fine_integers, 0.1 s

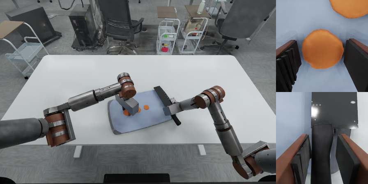R 540 -198 53, 41 16 -90, 36 -93 0, 26. L 544 56 23, 0 0 -100, -72 -70 0, 45. Base. Head 0 53. Camera 156 3 721, 60 -1 -80, -1 -100 1
54007,-19800,5292,-29322,-5542,-6716,2649,54427,5625,2332,-28944,12207,-77,4455,0,0,0,2,9236

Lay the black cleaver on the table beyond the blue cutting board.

54008,-19800,5290,-29322,-5542,-6716,434,54377,5574,2395,-28961,12234,-78,3695,0,0,0,0,9212
